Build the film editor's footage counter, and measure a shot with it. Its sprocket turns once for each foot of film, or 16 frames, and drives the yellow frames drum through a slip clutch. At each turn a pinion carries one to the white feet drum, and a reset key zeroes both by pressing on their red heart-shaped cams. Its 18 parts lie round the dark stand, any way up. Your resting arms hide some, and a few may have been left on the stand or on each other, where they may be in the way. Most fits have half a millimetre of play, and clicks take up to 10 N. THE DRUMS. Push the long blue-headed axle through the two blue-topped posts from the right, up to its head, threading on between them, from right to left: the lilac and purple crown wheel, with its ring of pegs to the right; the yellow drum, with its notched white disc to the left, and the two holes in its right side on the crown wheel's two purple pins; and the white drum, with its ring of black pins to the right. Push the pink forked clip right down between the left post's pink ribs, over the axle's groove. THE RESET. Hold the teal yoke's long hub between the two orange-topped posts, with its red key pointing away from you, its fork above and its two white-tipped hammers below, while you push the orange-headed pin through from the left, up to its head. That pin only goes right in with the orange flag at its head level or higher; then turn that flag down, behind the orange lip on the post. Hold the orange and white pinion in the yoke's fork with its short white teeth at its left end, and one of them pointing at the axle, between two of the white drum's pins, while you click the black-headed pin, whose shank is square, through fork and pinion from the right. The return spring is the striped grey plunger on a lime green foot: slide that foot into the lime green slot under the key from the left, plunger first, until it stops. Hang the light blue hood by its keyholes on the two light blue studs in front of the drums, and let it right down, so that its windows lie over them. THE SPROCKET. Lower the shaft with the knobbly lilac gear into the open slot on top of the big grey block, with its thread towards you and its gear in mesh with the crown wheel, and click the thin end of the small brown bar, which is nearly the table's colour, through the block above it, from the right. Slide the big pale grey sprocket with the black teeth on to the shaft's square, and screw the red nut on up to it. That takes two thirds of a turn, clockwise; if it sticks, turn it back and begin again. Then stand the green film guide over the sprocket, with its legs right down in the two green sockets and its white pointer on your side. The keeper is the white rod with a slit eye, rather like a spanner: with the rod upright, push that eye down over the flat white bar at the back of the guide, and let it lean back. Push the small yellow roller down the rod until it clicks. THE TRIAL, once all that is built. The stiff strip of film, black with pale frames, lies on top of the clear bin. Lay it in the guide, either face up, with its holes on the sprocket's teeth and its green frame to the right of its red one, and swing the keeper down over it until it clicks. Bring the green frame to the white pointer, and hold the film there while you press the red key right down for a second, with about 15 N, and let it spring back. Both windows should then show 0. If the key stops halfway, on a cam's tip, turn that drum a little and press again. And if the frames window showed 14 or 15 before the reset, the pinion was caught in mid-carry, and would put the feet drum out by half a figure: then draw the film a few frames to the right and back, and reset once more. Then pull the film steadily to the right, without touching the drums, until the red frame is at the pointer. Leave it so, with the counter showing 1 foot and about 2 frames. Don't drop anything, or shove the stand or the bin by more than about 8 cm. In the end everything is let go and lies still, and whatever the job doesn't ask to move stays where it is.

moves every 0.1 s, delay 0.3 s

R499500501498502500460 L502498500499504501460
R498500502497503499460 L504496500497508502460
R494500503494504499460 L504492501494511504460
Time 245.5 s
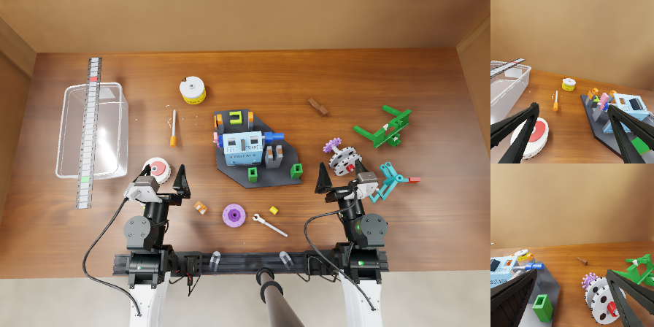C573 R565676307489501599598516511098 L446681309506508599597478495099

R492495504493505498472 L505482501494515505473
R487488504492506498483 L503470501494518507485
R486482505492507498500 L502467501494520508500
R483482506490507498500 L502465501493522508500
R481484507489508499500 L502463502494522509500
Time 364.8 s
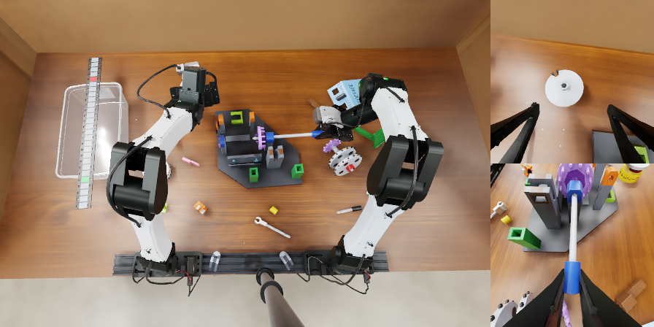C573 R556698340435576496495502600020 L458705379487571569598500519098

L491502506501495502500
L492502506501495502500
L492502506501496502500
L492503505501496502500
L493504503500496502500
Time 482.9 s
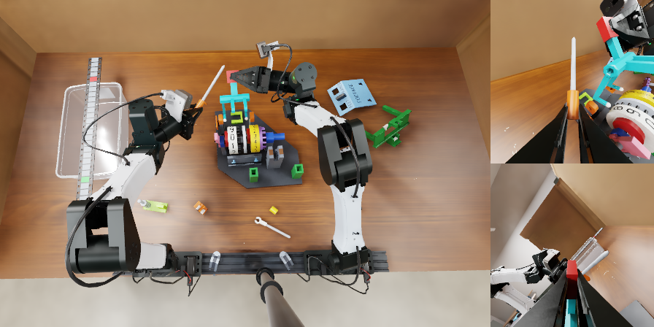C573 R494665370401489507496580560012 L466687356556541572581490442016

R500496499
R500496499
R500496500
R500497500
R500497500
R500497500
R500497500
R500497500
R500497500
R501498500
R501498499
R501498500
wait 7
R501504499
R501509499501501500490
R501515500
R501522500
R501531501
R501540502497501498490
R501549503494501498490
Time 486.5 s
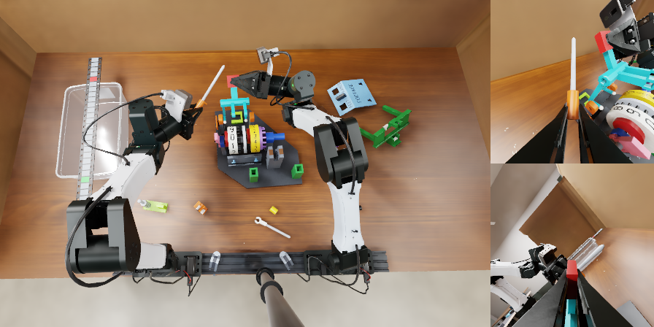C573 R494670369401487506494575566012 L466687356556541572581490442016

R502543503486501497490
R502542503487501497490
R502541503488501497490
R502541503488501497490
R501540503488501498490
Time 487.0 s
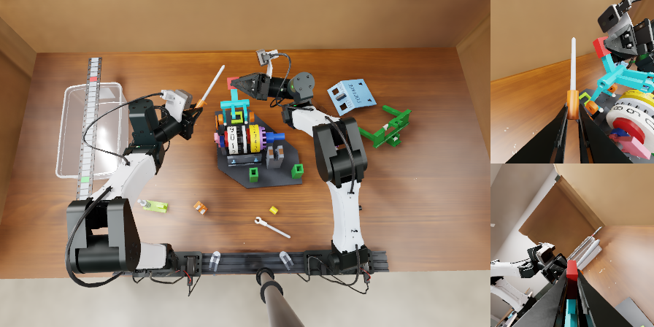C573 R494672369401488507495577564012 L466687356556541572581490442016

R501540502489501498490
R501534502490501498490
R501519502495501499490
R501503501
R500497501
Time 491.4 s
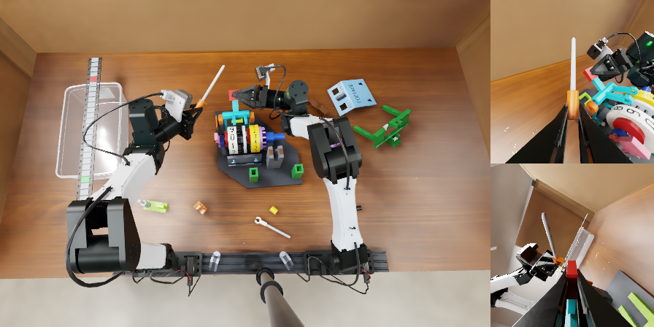C573 R495690370401494510499593537012 L466687356556541572581490442016

R500510501491500499490
R500509500492500500490
R499511500492500500490
R499509499494500500490
R500507499496500500490
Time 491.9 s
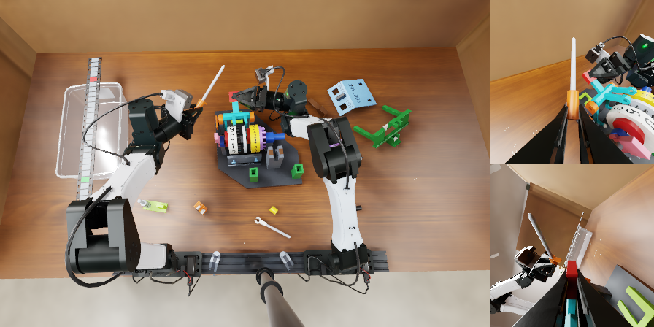C573 R495693370401497511500596527012 L466687356556541572581490442016

R500506499497499500490
R500506499
R500506499
R500505499
R500505499
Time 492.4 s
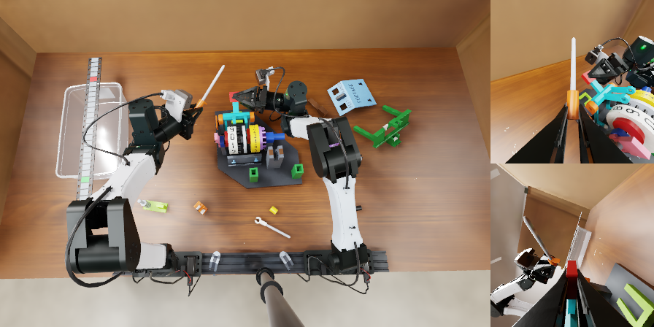C573 R495694371401497512500597523012 L466687356556541572581490442016

R500504499
R500503499
R499503499
R499503498
R500502499
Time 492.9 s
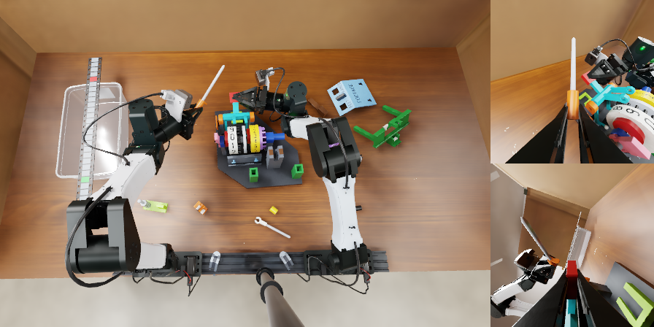C573 R495695371401497512499598522012 L466687356556541572581490442016

R500502499
hold
hold
hold
hold
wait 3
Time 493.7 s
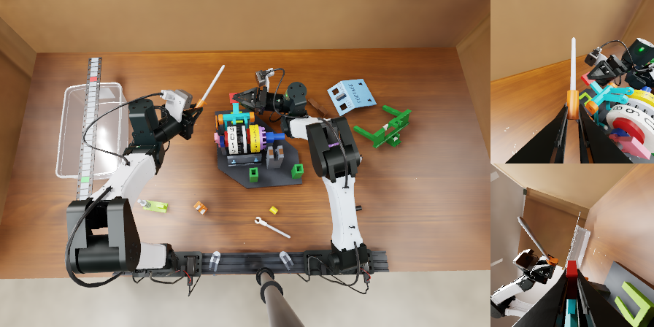C573 R495696371401497512500598521012 L466687356556541572581490442016

hold
R500500499500500500490 L495497501503503504490
R499502499499500499490 L489493501507506508490
R499502499 L483487503513509513490
L478482504517510516490
L476480504519512518490
L476480503520512520490
L476482503521513521490
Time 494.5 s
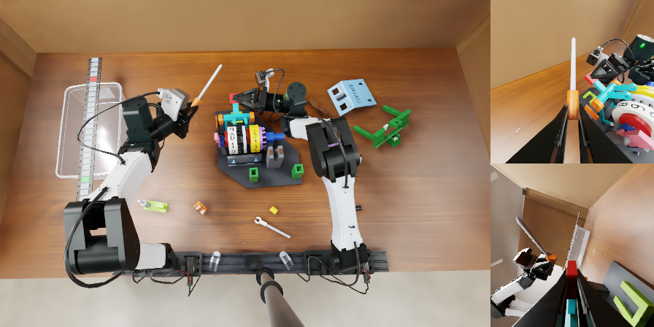C573 R495696371401497512500598521012 L462685357556541573579500439016

L477486503520513521490
R500499498 L476492503519513522490
R500499498 L477498503518512522490
R499499498 L478509504517512522490
R500499498 L480518504516513521490
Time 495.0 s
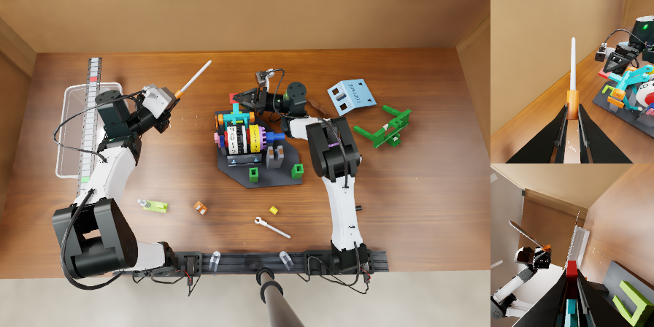C573 R495697371401498512500598520012 L449676360554536576569533435016

R500498498 L482526502515514521490
R500498498 L485528501515514521490
R500498498 L490532498516516521490
R500499497 L494536496516517520490
R500498498 L500543490515518517490
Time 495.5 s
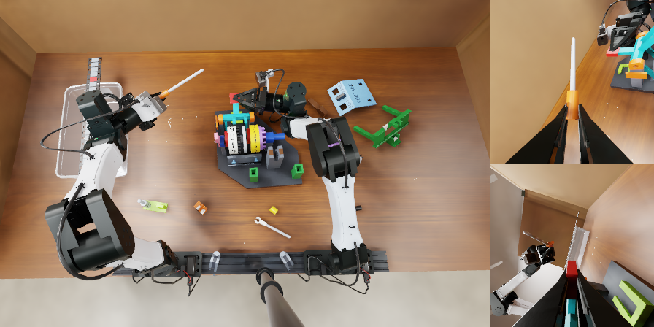C573 R495697371401498512500598519012 L439677362554534577545566440016

R500499498 L505548484514518515490
R500499498 L508543483507514509490
R499499498 L511542480504513506490
L511537481504512504490
L510538480503511503490
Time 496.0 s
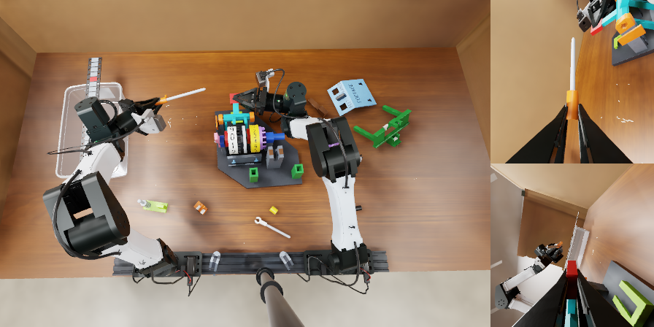C573 R495697371401498512500598520012 L437685362559530575518586452016

L509533483500508500490
L509530483499507499490
L508528484498506498490
L508530484497505498490
L507528485497504497490
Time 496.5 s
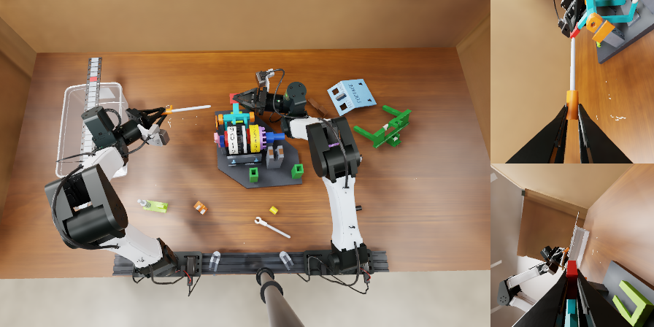C573 R495697371401498512501598520012 L439691358564528571505591460016

L509525487495503497490
L512523488494503496490
L514522489493503495490
L513521489492502495490
L512521489492502495490
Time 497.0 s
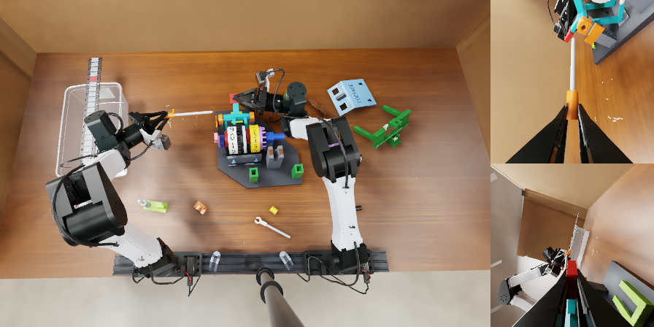C573 R495697371401498512501598520012 L440694357566527570502593462016

L512520490492502495490
L511520490492502495490
L510520490493502495490
L510520490493502495490
L510520490492501495490
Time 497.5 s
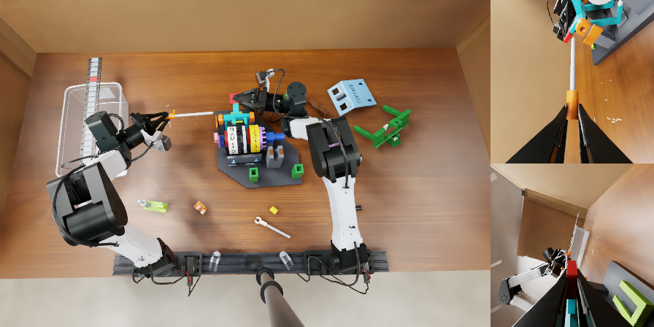C573 R495696371401498512501598520012 L441694356566527570502593462016

L509517492493501496490
L506509495496501497490
L502504498
L501502498
hold
hold
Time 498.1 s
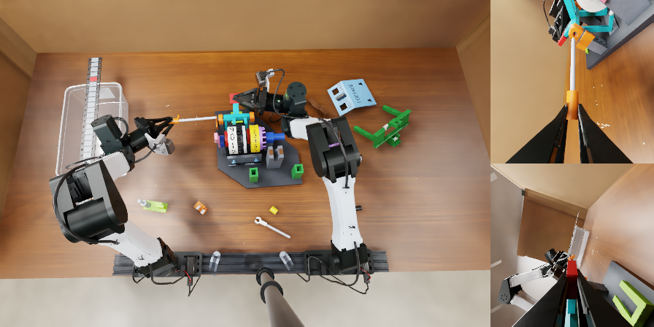C573 R495696371401498512501598520012 L443699354567529568505590456016

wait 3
R499498498500498500490 L500500500
R499497498 L501501499499500500490
R499497498
R499497498 L502500499499501501490
R499497498 L502500499
R499497498 L501498501
R499497498 L501496502
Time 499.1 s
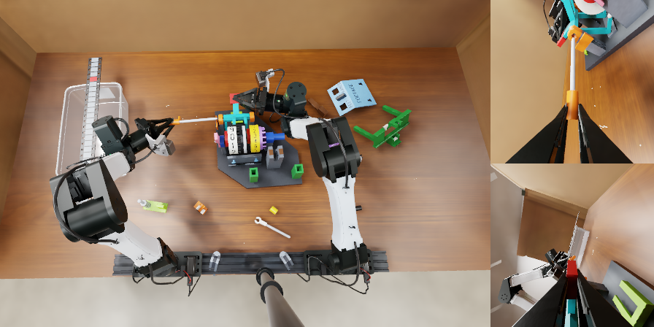C573 R495696371401498512501598520012 L444700353568529567506589455016

R499497498 L501496502
R499497499 L502496503
R499497499 L503496503
R499498499 L504496504
R499498499 L506496504
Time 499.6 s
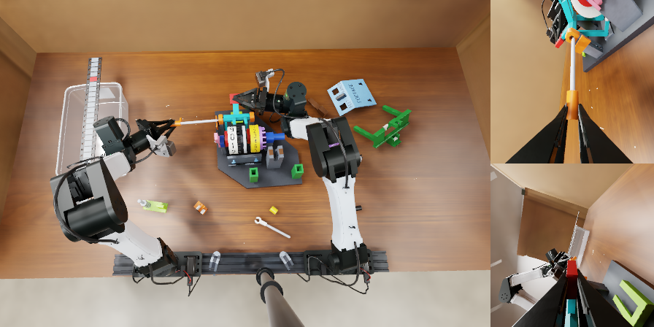C573 R495696370401498512500598520012 L444700353569530566506588454016

R499497499 L508497502
R499497499 L509498501
R499497499 L507499500
R499497499 L504500499
R499497499 L501500498
